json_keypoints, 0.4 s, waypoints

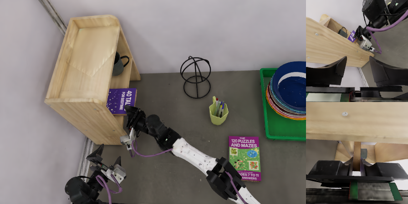R 445 302 231, 39 92 -4, 2 3 100, 20. L 228 315 306, 93 -33 -17, -35 -63 -69, 76. Camera 2 -14 1154, 45 19 -87, 9 -98 -17
{"right": {"points": [397.2, 192.1, 236.1, 444.2, 301.6, 211.2, 444.9, 303.0, 251.4]}, "left": {"points": [116.5, 354.7, 327.2, 210.7, 284.7, 273.0, 244.8, 345.4, 339.5]}}

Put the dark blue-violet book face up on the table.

{"right": {"points": [393.6, 186.2, 253.1, 440.9, 296.2, 239.8, 441.2, 296.7, 259.8]}, "left": {"points": [116.5, 354.8, 327.4, 210.7, 285.0, 273.2, 244.7, 345.2, 339.4]}}
